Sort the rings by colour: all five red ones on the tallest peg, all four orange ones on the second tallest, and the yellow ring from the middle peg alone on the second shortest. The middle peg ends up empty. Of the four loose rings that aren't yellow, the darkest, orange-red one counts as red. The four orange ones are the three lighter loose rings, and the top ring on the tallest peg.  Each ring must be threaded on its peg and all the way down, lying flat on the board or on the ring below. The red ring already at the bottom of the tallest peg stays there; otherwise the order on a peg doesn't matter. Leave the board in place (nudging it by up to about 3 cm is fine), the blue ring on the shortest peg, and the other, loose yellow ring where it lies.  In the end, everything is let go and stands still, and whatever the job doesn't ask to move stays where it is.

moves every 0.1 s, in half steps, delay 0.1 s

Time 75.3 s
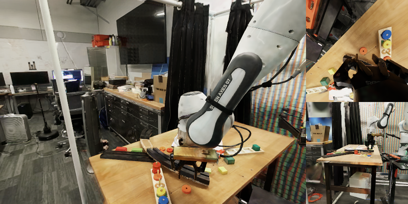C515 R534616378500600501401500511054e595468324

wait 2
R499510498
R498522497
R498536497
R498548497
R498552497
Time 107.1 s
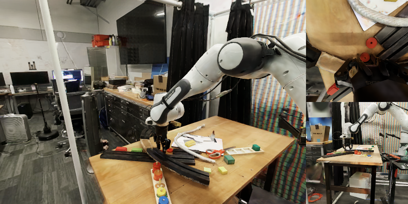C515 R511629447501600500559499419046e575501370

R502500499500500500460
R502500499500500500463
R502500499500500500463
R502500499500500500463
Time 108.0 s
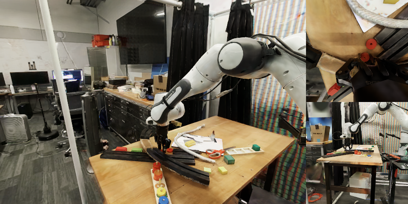C515 R512629448500600500558500419037e576500369

R509398499498512501490
R508392483496536501490
R506396469493556500490
R503416444493570500490
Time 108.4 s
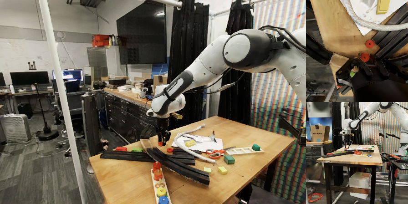C515 R512616451500600503549503413037e577495366

R501434427493576500490
R498456409493578500490
R499468399493580500490
R500476398493582500490
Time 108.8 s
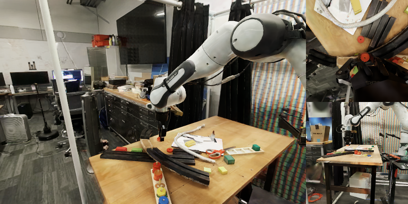C515 R511607443500600502513502401037e578488359

R500482401496582501490
R499486403498582504490
R498490405499582503490
R498490405499582503490
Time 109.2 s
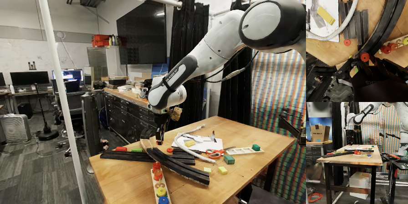C515 R510606430501600501471501404037e578483351

R498490405498582504490
R496490406498582504490
R497490407498582504490
R495490409499582503490
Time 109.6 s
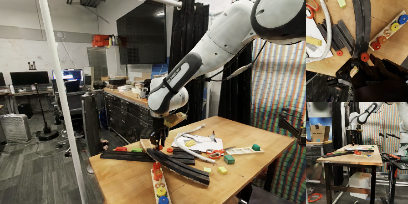C515 R508606417502600500435501424037e579478343

R495490409499582503490
R494492410501582504490
R494494410499582503490
R495504409499566503490
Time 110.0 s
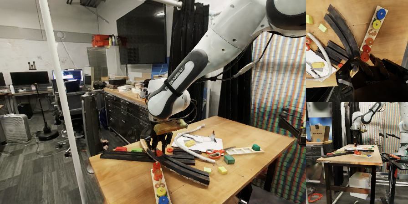C515 R507606404501600501409501458037e580475337

R494514407499550503490
R498528431499530503490
R500540454498516501490
R504542481498506501490
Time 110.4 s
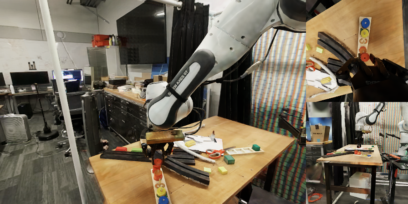C515 R505609391501600501402501481037e580474333

R501542497
R496532505
R495522506
R492512506
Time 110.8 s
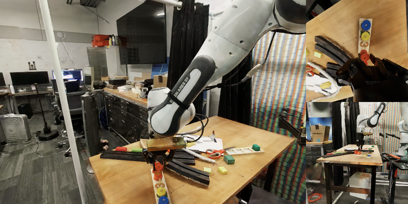C515 R506614389500600501401500483037e579474333

R492506506
R492504506
R492504506
R492504506
R493504505
